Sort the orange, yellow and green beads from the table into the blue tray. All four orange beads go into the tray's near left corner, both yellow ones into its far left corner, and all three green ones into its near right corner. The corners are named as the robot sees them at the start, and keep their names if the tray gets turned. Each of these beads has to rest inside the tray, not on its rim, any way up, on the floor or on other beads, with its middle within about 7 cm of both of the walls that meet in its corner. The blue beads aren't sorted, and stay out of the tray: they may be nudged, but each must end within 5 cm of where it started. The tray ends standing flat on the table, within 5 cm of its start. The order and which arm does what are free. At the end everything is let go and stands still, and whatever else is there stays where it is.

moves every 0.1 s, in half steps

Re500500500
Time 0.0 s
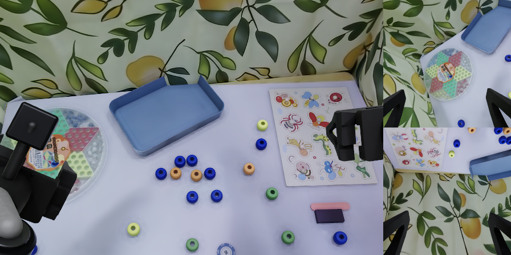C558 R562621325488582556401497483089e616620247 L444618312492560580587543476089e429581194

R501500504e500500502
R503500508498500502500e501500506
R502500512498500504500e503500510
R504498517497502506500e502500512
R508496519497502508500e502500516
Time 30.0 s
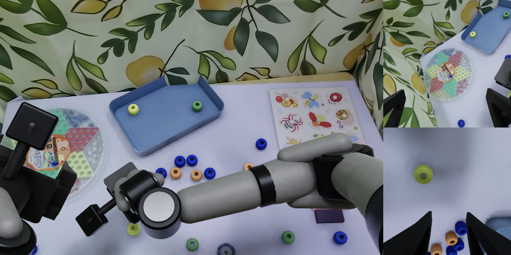C558 R469689320488598516439480577038e557629310 L444618312492560580587543476089e429581194

R502516454495504495500e480498501
R501522446493500495500
R501518462
R499512478
R498516486498502500500
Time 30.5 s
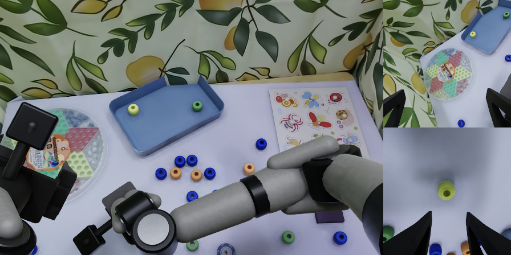C558 R469693310491599513439485578038e554630309 L444618312492560580587543476089e429581194

R499520494
R500522498
R498516498498500498500
R498514498
R497512496
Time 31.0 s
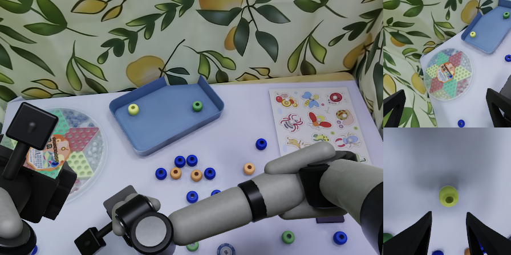C558 R469697310492599512441486579038e553632308 L444618312492560580587543476089e429581194

R497514496
R497514496
R499510496
R499504496
hold
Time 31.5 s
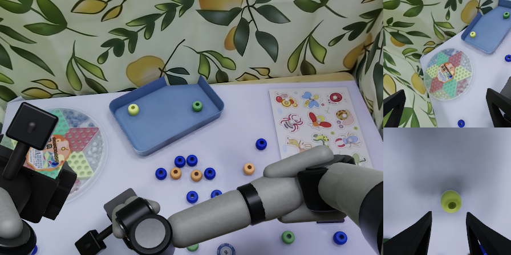C558 R469699309492599511440486579038e553634307 L444618312492560580587543476089e429581194

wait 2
R498506500
R496510501
R496512501
R494510503
R494510503
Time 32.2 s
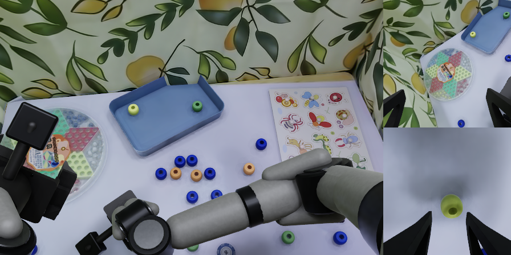C558 R469701309493599511440487579038e552635306 L444618312492560580587543476089e429581194

R496508503
R496506503
R496508503
R496510503
R496510503
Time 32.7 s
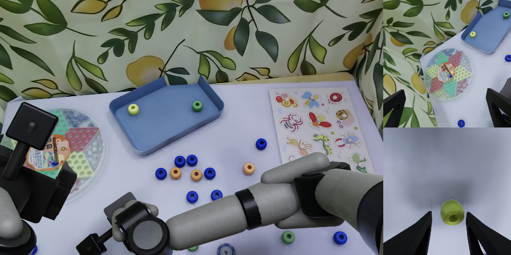C558 R468704309493599511440487579038e552636306 L444618312492560580587543476089e429581194

R495510505
R496510503
R498510504
R496510503
R498506504
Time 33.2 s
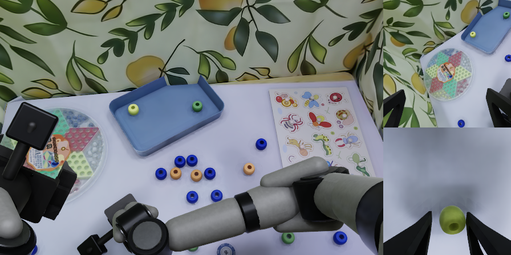C558 R468707310493599511440487579038e552638305 L444618312492560580587543476089e429581194

R498500504
R498498504
R498498504500502500480
R498498504500502500480
R498500502498500500489
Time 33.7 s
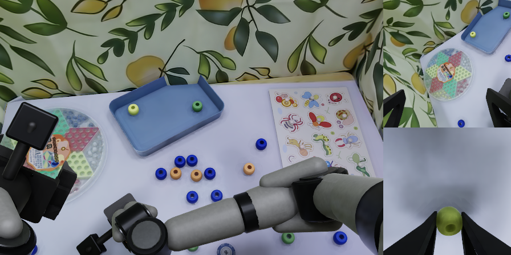C558 R467707310492599511440487579026e552638304 L444618312492560580587543476089e429581194

R500500500498500500492
R502502500498500500492
R502502498500500500492
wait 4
R502468500
R502436500500500500474
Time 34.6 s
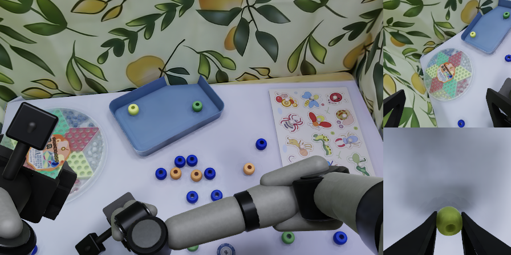C558 R467706310492599511440487579026e552638305 L444618312492560580587543476089e429581194

R495416536506500503490
R491418567511498505490
R494448582512498503490
R497482572508496501490
R497498568506498501490
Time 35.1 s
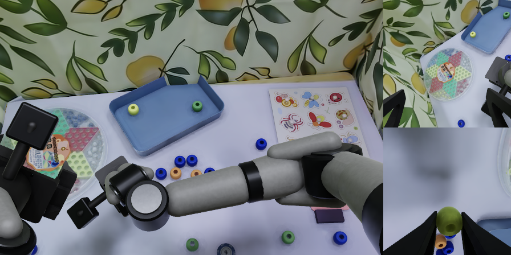C558 R464690326488598518439478576026e553629310 L444618312492560580587543476089e429581194

R500502546
R496500550506498503490
R491502559505496505490
R492502578507500505490
R498504550
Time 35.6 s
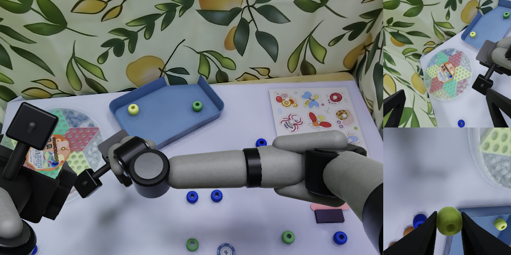C558 R463689342485596524439472574026e554629311 L444618312492560580587543476089e429581194

R493504541504498502490
R487500557505496505490
R488498577509498505490
R490498547506498503490
R485498540505498505490
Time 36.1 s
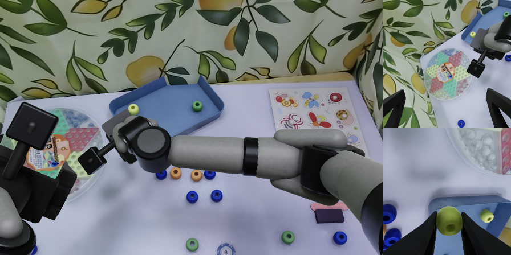C558 R462690355483594528439467572026e552629311 L444618312492560580587543476089e429581194

R481496556507496505490
R485496575507498505490
R490496547506498503490
R484496544505498505490
R481500558507494505490
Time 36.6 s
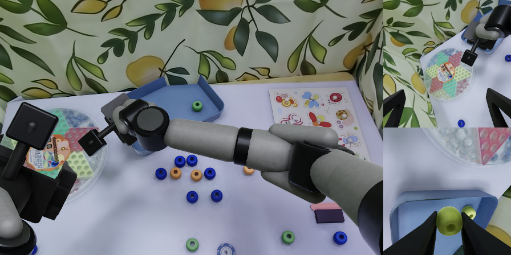C558 R459691369480593532438462569026e548628312 L444618312492560580587543476089e429581194

R484500577509498505490
R488500547508498503490
R482514528505496505490
R480528528505496505490
R490538529504500502490
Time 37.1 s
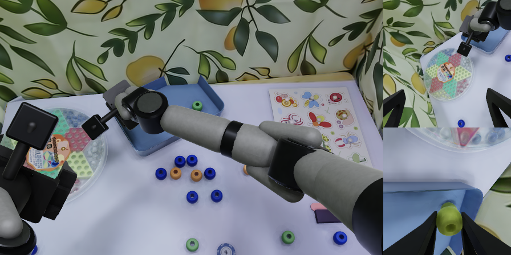C558 R458694380477590537439457566026e541628312 L444618312492560580587543476089e429581194

R492530519504498502490
R487514510
R486510502
R490512501
R494516499
